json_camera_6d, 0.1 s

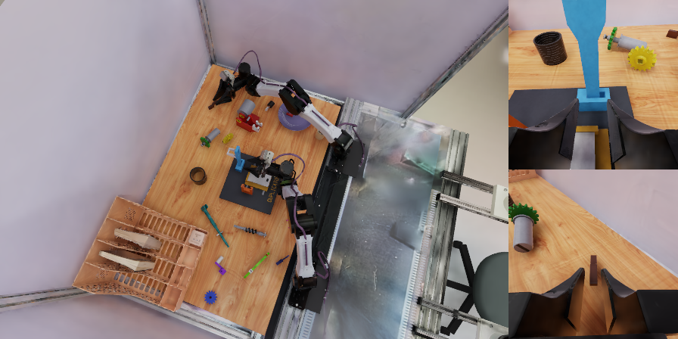R -184 -338 1477, -82 55 -17, -57 -78 26, 24. L -28 -22 1347, -95 -30 10, 32 -89 34, 34. Camera 1349, 0 -30 -95
{"right": {"position": [-0.184, -0.338, 1.477], "rotation": [-0.013, -0.307, -0.952, -0.573, -0.778, 0.259], "gripper": 0.024}, "left": {"position": [-0.028, -0.022, 1.347], "rotation": [0.017, -0.349, -0.937, 0.318, -0.887, 0.336], "gripper": 0.034}}

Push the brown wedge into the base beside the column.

{"right": {"position": [-0.184, -0.340, 1.487], "rotation": [-0.005, -0.300, -0.954, -0.551, -0.795, 0.254], "gripper": 0.024}, "left": {"position": [-0.028, -0.022, 1.347], "rotation": [0.017, -0.349, -0.937, 0.318, -0.887, 0.336], "gripper": 0.034}}
